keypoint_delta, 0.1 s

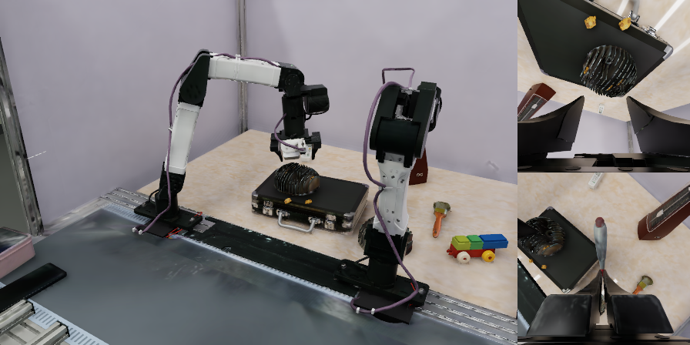R 352 470 1144, -25 55 80, 96 2 29, 4. L 111 507 1187, 11 99 -2, -99 11 7, 84. Camera 670, 0 42 91, 100 0 0

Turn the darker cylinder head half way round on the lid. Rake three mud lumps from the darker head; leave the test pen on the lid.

R500500500504500501495500499 L493486518522502460509493509
